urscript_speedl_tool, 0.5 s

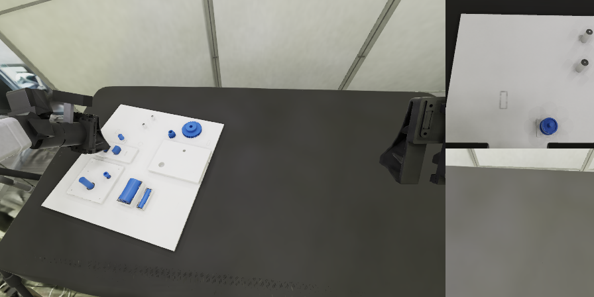R 261 288 165, 2 65 76, 100 0 -3, 73. L -380 498 366, 21 74 64, 96 -2 -29, 7. Camera 526, -5 82 57, 100 6 0

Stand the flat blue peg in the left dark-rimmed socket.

speedl(in_tool([0.000, 0.000, 0.000, 0.00, 0.00, 0.00]), a=5) # right
rq_move(2) # right
speedl(in_tool([0.010, -0.010, -0.004, 0.00, 0.06, -0.01]), a=5) # left
rq_move(140) # left
